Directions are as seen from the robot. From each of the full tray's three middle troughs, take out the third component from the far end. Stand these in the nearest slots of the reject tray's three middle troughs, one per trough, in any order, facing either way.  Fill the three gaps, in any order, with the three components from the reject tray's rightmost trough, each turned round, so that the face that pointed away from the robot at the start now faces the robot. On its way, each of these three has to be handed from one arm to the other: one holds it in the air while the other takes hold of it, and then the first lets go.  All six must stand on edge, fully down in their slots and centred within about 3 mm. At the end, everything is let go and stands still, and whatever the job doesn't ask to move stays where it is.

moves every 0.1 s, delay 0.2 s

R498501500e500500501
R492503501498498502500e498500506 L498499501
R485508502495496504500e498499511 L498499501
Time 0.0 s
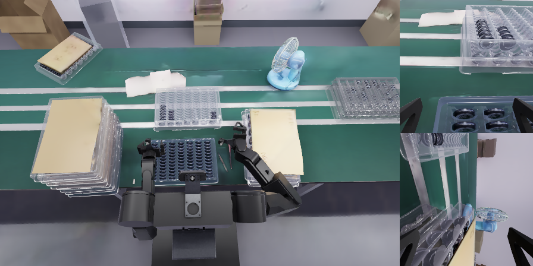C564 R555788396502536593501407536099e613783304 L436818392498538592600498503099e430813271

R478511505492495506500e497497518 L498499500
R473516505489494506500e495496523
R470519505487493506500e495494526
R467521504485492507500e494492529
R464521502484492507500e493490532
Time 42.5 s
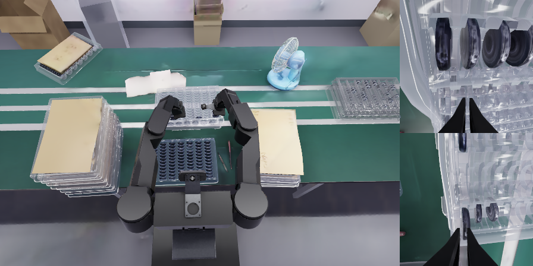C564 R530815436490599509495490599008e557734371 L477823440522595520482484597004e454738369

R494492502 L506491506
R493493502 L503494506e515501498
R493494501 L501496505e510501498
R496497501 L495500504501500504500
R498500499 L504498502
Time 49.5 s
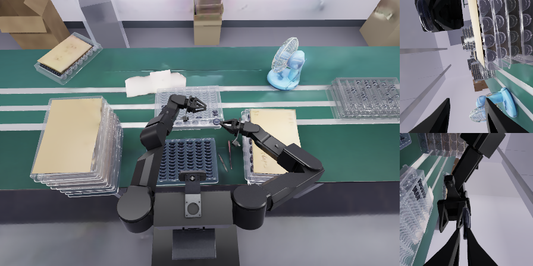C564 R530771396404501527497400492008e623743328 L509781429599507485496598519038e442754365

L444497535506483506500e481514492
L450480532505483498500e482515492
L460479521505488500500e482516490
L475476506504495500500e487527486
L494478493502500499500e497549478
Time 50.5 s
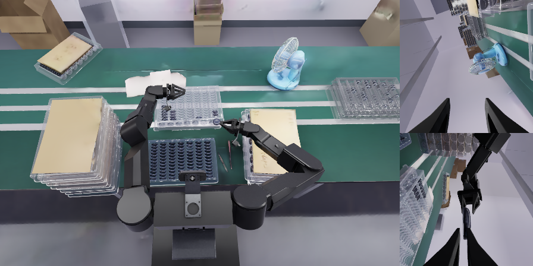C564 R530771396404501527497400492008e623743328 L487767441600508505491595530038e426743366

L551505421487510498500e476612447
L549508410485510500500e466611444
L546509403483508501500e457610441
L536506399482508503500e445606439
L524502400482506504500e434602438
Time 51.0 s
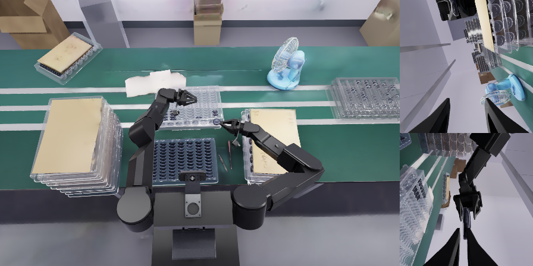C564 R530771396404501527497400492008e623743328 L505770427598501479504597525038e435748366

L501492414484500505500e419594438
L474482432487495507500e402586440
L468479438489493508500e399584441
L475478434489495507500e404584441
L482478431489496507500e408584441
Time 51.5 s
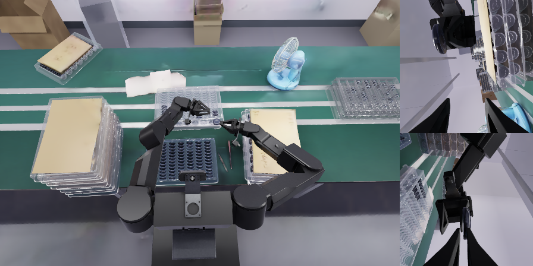C564 R530771396404501527497400492008e623743328 L517777418595498469508598517038e443753365

L482478430489496507500e408584441
L481478431488496507500e407584441
L481478431489496507500e407584441
L481479430489496507500e407584441
L481479430489496507500e407584441
L481479430489496507500e407584441
L481479430489496507500e407584441
L481479430489496507500e407584441
L481479430489496507500e407584441
L481479430489496507500e407584441
L480479431489496507500e406584441
L480479431489496507500e406584441
L494503509500496501500
L488505517501492502500
L481508525502488502500
L476511528502487503500
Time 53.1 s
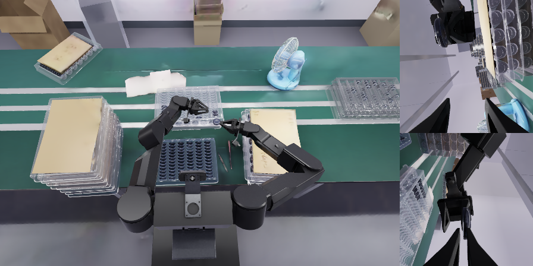C564 R530771396404501527497400492008e623743328 L516776421596498474507598519038e442753365

L478513521501490503500e497505498
L476510521502490503500e495501499
L479516517504492510500
L484508516503492504500
L483508513501493503500
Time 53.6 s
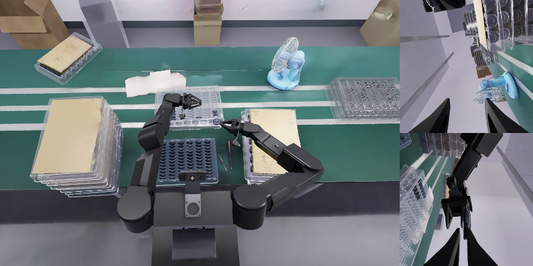C564 R530771396404501527497400492008e623743328 L506777434600501494500597524038e441755365

L484509512502493503500
L484507510502494503500
L483507510502494502500
L486508505500497503500
L489507505500497502500e496502499
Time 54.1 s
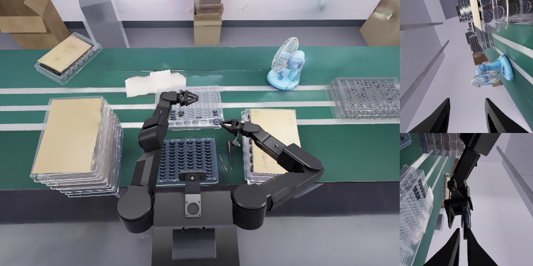C564 R530771396404501527497400492008e623743328 L501777440600503504496596527038e440757364

L490506504500497502500
L491509503502498505500
L491508504500498503500
L489508505500497502500
L490508503501498502500
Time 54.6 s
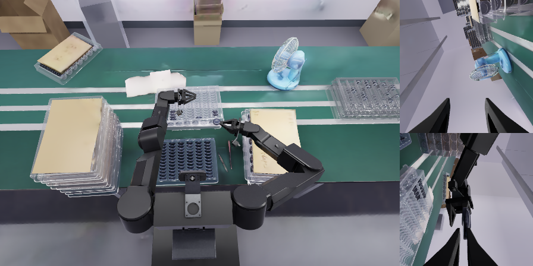C564 R530771396404501527497400492008e623743328 L499776442600503509494596528038e440758363

L493509500
L494508500
L494508500
L494509500
L495508500
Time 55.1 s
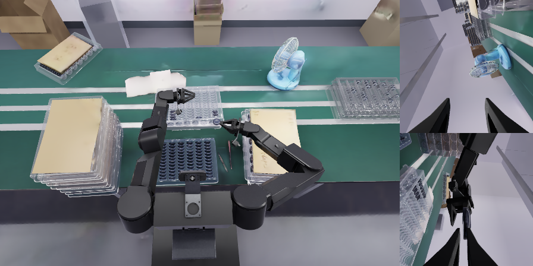C564 R530771396404501527497400492008e623743328 L498776443599503511494595529038e440759363

L497505500
hold
hold
hold
L499497503507498501500
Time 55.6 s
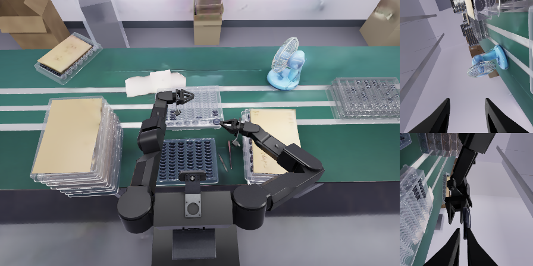C564 R530771396404501527497400492008e623743328 L497778443599505511492596528038e439760362

L497493506513496501500
L496492505514496501500
L496492503513496501500
L496492499511496501500e507532484
L499491494511496501500
L507488489509499501500
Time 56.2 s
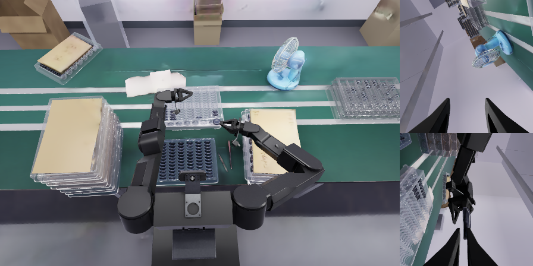C564 R530771396404501527497400492008e623743328 L492775446598504521486587547038e439765360

L508485490506500500500
L505486493505500499500e499511493
L503489494504500498500e493506496
L501500492
L497499493
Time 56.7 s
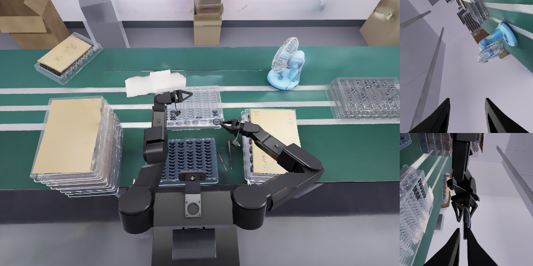C564 R530771396404501527497400492008e623743328 L495771441598504521485583554038e442776354

L498494494
L500492495e491503497
L502493497e491500499
L500503498
hold
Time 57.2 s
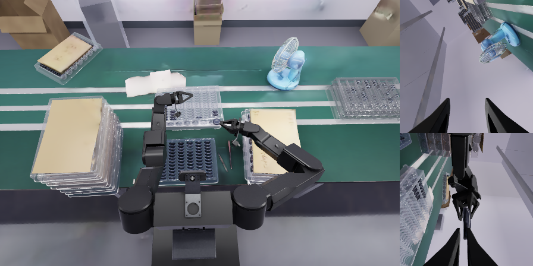C564 R530771396404501527497400492008e623743328 L495770439598503522485582555038e440779352

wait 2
L500499500e499500500
L501494499500501499500e497498501
L503488498502502500500e494495503
L505480497504503500500e491491505
L507474494505505499500e489488507
L510471492505506500500e487485508
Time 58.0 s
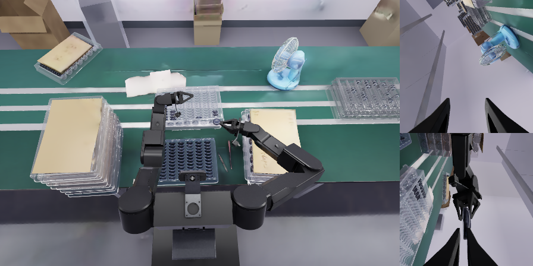C564 R530771396404501527497400492008e623743328 L496768437598502519488583555038e436777352

L513467490505507500500e486482510
L516469485505509500500e485480510
L518474481504510501500e484479510
L519481478501511502500e484478509
L520485475499511501500e484478509
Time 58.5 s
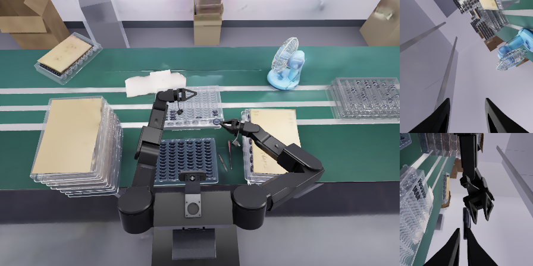C564 R530771396404501527497400492008e623743328 L502756431600498506498581559038e430770356

L520492472497512503500e485477508
L519499470495513504500e486477507
L516504471493511504500e486477506
L513510471490510504500e486478505
L509516471489510505500e487480504
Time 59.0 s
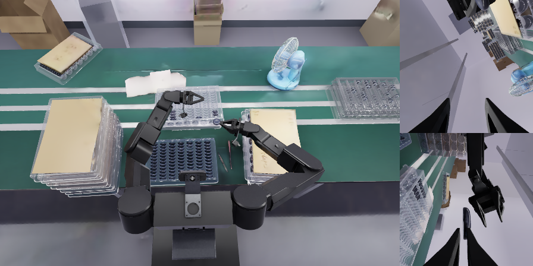C564 R530771396404501527497400492008e623743328 L511754418599497487508587549038e422760359

L507520473488509506500e490481504
L504520476487507505500e491482503
L500521479487505506500e491484502
L497521482488504506500e491486502
L496517484490503504500e493488501
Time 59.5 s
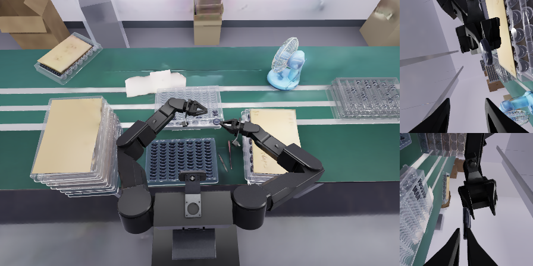C564 R530771396404501527497400492008e623743328 L514764406597499475507597523038e417752360

L497514488491502504500e495490502
L498509491493502503500e497492501
L499503495497501502500e498494501
L500497498e499495501
L500494500
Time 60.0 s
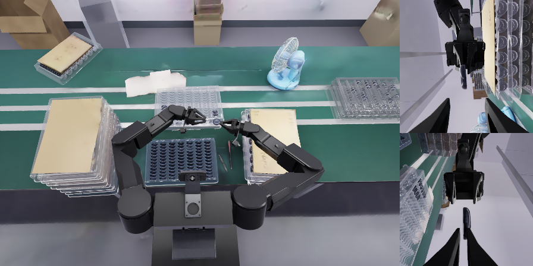C564 R530771396404501527497400492008e623743328 L512773401596500473502600508038e415749360

L500494501
L500495501
L500495501
L500496501
L500498500
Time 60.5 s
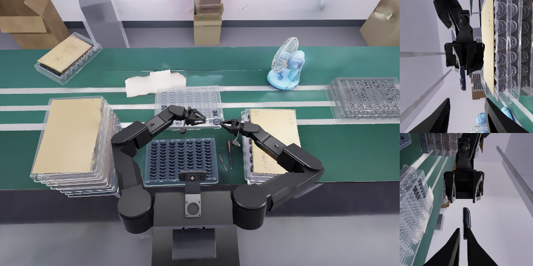C564 R530771396404501527497400492008e623743328 L512772401596501473502600508038e414748361

hold
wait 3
L508500498
L515500496
L521500492
L524499489
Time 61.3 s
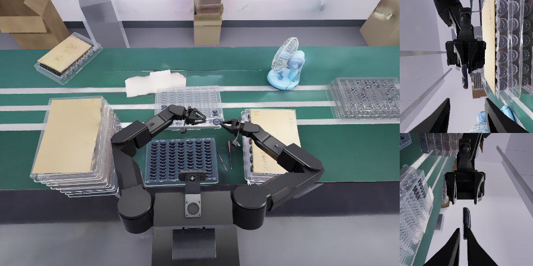C564 R530771396404501527497400492008e623743328 L513772401597500475502600508038e415748361

L521499490
L516500492
L513501494
L513501494
L513501494
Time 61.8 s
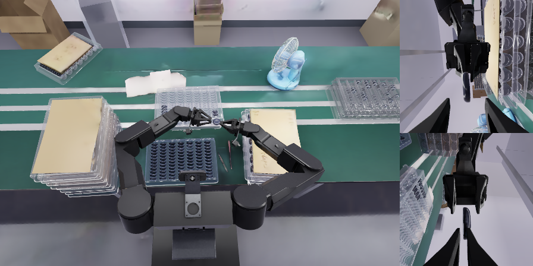C564 R530771396404501527497400492008e623743328 L520771399597499474503600507038e418749362

L510501495
L509501495
L510502495
L511501494
L510501494
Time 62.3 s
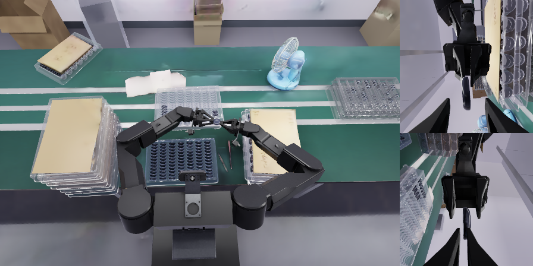C564 R530771396404501527497400492008e623743328 L523771399597499475502600507038e420749362

L506501496
L505501496
L505501497
L505501496
L504500498
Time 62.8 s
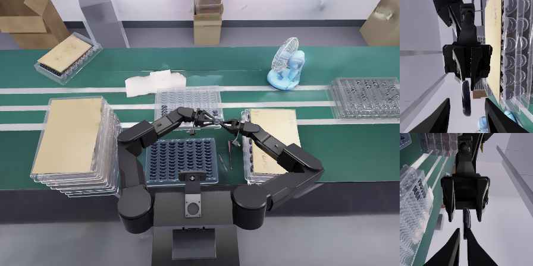C564 R530771396404501527497400492008e623743328 L524771398597500474502600507038e421749363

L502501499
hold
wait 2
L499498501500500500495
L499495501500500500495
L499495502500500500492
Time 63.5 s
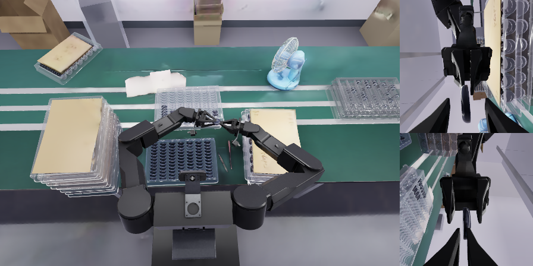C564 R530771396404501527497400492008e623743328 L526771397596500473502600508036e422749363

L498496501500500499492
L499497501500500499492
L499498501500499499492
L499498501499499499492
L498499500499500500492
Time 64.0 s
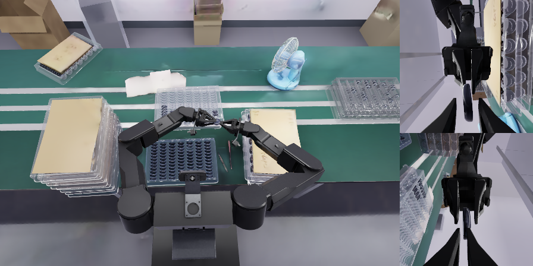C564 R530771396404501527497400492008e623743328 L526771397596501473502600508020e422748363

L499499500500500500493
L499499500500500499495
L499498500500500499495
L500500500500500500495
L500500500500500500495
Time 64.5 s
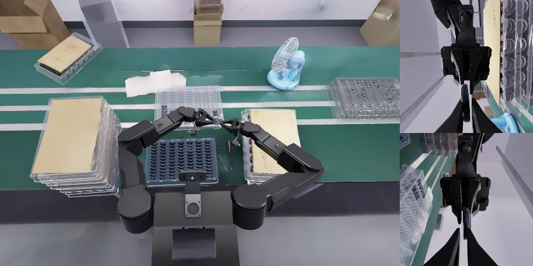C564 R530771396404500527497400492008e623743328 L526771397596501473501600508008e422748363

L500500500500500500495
L500500500500500500506
hold
hold
R500500500500500500514
R500500500500500500511
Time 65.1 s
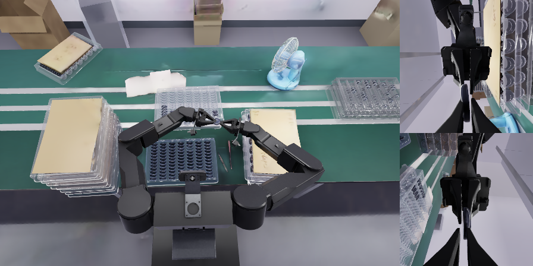C564 R530771396404500527497400492008e623743328 L526771397596501473501600508008e422748363

R500499500500500500506
hold
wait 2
R505499498 L494500502
R511499496 L488500504
R513501498495504498500 L483502506505503505500
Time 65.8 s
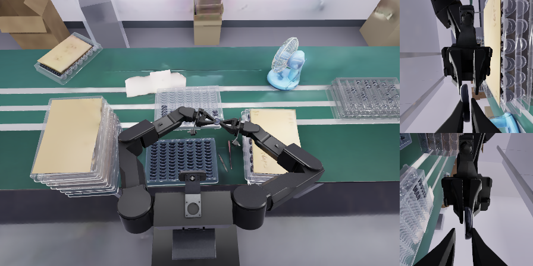C564 R530771396404501528497400492018e624742327 L525771397596501472501600508008e421747363

R516504500490509494500 L480503507510506509500
R511500500489509494500 L482503508513507511500
R505495501489508496500 L481507509512507512500
R501497505488508496500 L479515507512507513500
R501501507488508496500 L480515507513506512500
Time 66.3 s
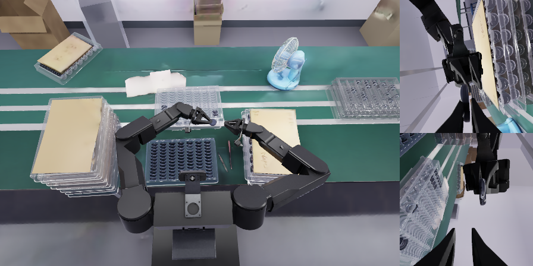C564 R536774398410517539485401508018e626738324 L519771396590518460491597523008e420742364

R500502511489508496500 L480516505513506512500
R498504514488508496500 L479516504512507512500
R495505516488508496500 L479518502512507512500
R492506520488508496500 L480520502512507512500
R492509523488508496500 L480520499512507512500
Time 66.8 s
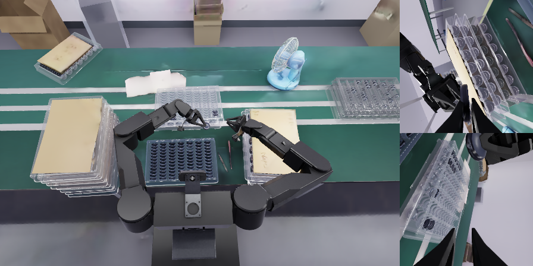C564 R539778404421537549476408532018e625734327 L511779395577545454479586547008e420735365

R496511526488510495500 L482521499512507512500
R496513527488510495500 L481521497512508511500
R494513527488509496500 L484521494512509511500e503484502
R493514528488510495500 L485521492511509511500e504483502
R494514529488510495500 L483522493512510513500
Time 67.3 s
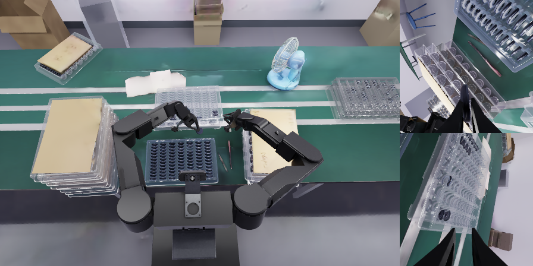C564 R537786416435556551473420554018e617734338 L502791393559568455472569567008e420731366

R493514528488510496500 L487521491511510512500
R494515529488511495500 L488522491512510511500
R494516527487510495500 L489521491512510511500
R494516527488510495500 L489520491511510511500
R495515526488511494500 L491519491511510511500
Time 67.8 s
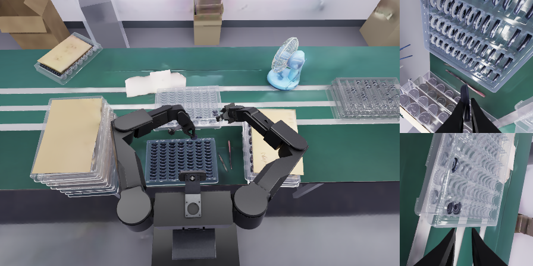C564 R533795428452574547475437574018e604734351 L494802389535587465472545585008e422726367

R496516523487511495500 L494519491511510511500
R495515522488511495500 L496517490511511511500
R497515520488512495500 L497517491511511511500
R498515516488512495500 L497516492512511511500
R499515514488512494500 L498515493511511511500e509507502
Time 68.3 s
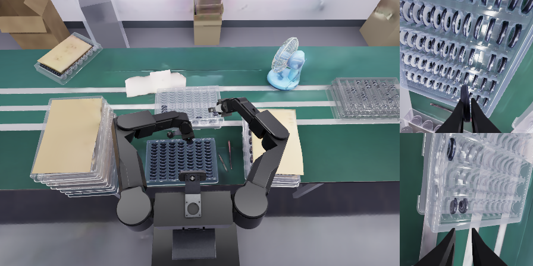C564 R531804437470588537482457588018e586734363 L490813387511598481480521596008e426724368

R499514511488512495500 L499512493511512511500e509510502
R499512509488512495500 L504512495510510509500
R501509506493508498500 L505514492505507505500
R501505506498505500500 L504514494501503502500
R502504502 L498514497e496519499
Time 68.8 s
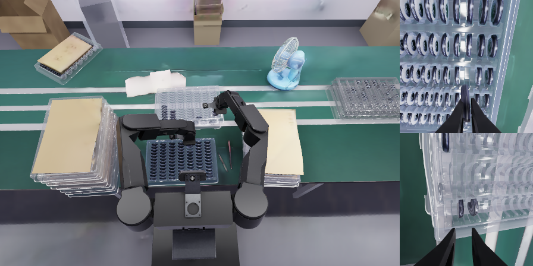C564 R529812441486596523492476597018e568734370 L489818386492600500495500600008e430726369

R504506501 L497512501e494520498
R502505501 L502509501
R502505500 L497506507
R502507500 L497506507
R500508499 L497506507
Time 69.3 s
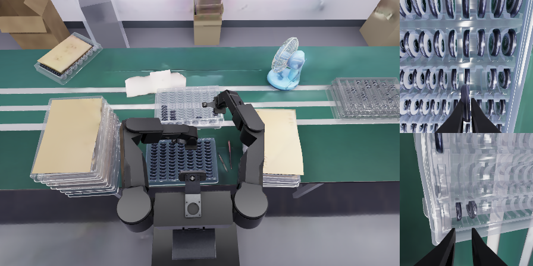C564 R530813442486596523494476597018e565734370 L490824383491600498496501600008e431732369

R501508498 L497506505
R500506498 L498504504e497508499
R500503499 L498502504e497506499
R500503499 L499502504
R500503499 L497501505
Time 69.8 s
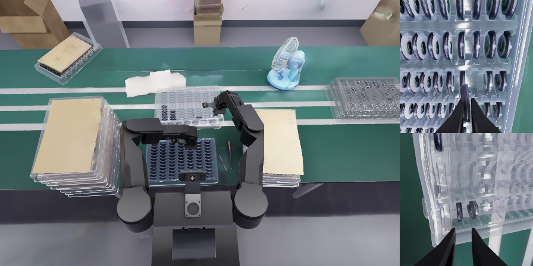C564 R530814441485596523495476597018e564735370 L490825384491600499496501600008e431733368

R500503499 L496501505
R500503499 L497501504
R500502499 L499501503
R500501500
hold
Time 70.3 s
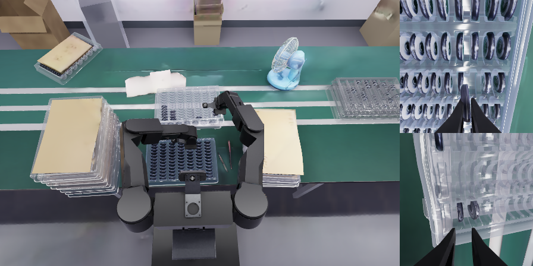C564 R530814441485596522495477597018e564735370 L489825385491600500495500600008e430734368

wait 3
L500506500
L499513500
L498516499
L498515499
L500514500
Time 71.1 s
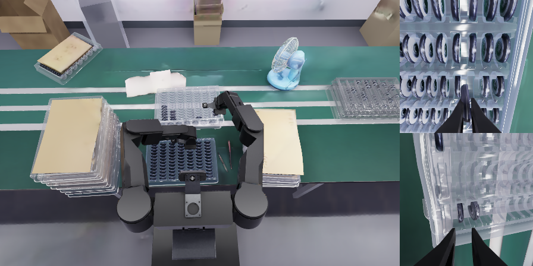C564 R530815441485596522495477597018e564735370 L489828386492600500494500600008e431736368

L500514500e504513499
L500511499e502512498
L501509499
L501509499
L500510500
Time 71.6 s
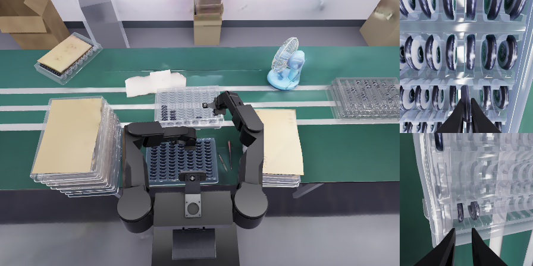C564 R530815441485596522495477597018e564735370 L489833387492600500494499600008e431740367

L500509501
L500506500
L500501500
L500498499
L500498499
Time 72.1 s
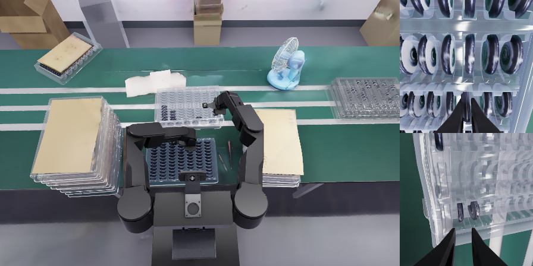C564 R530815441485596522495477597018e564735370 L489836387492600500494500600008e432742367

L501498499
L500499498
L500499498
L501499498
L501499498
L500500498
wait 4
L499500500500500500514
L500500500500500500507
hold
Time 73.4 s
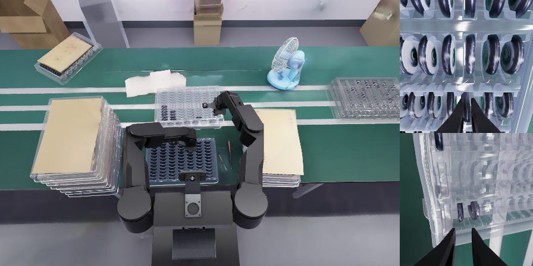C564 R530815441485596522495477597018e564735370 L488836387491600500495500600011e433742367

hold
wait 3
L501496501
L500492502
L500486501
L502482500
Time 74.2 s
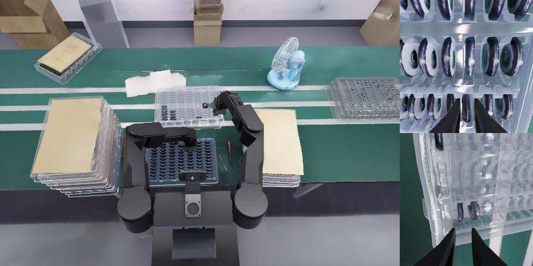C564 R530815441485596522495477597018e564735370 L488835387490600500495500600015e432741367

L496475500
L489471499
L478473499
L472478498
L472484496499500498500
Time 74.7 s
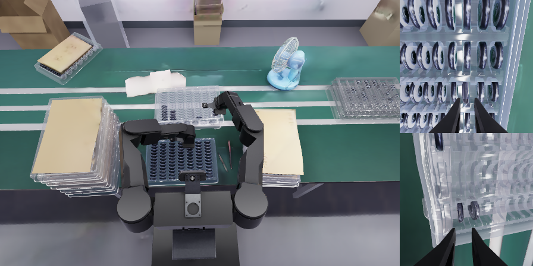C564 R530815441485596522495477597018e564735370 L484824388490600500495499600015e426734367

L471489496
L469493496
L469496497
L475503498
L482509498
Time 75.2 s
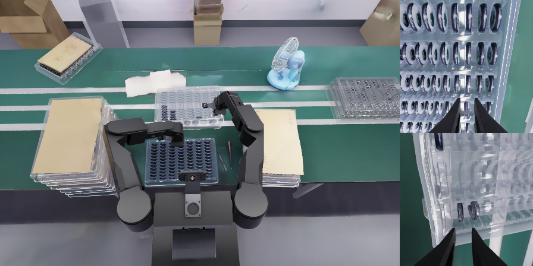C564 R530815441485596522495477597018e564735370 L469819386492600499494501600015e413729363

L485512496
L486511497
L490512497
L494514496
L496514497
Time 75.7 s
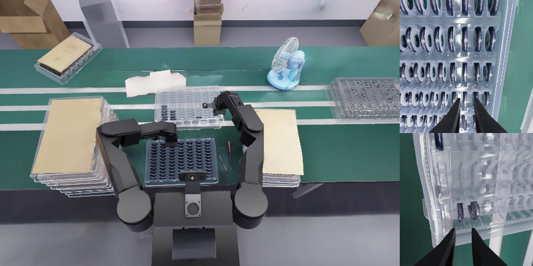C564 R530815441485596522495477597018e564735370 L463821387493600500495499600015e408729361

L496512498
L496512500
L496513500
L497511499
L498508498
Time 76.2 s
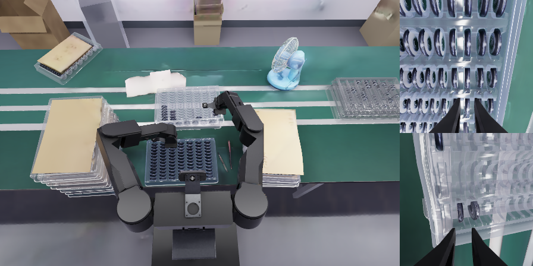C564 R530815441485596522495477597018e564735370 L463824386493600500495500600015e408730361

L499505499
L499505499
L499505499
L499505499
L500504499
L499503499
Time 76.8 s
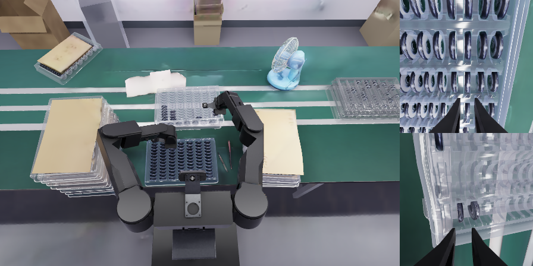C564 R530815441485596522495477597018e564735370 L462825386492600500495500600015e408731361

L500501500
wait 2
R500505500 L500505500
R499510500501499501500 L500510499
R500514500 L499514498
R501515498 L499514499
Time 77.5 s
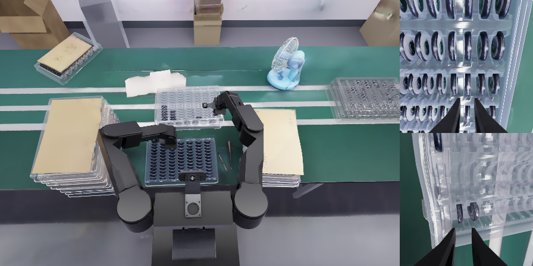C564 R530816442484596524495475597018e563736370 L462828386492600500495500600015e409733361

R501513500 L499512500
R501511500 L500510501
R503507500 L500506500
R503506501 L500505501
R502506503 L500506502
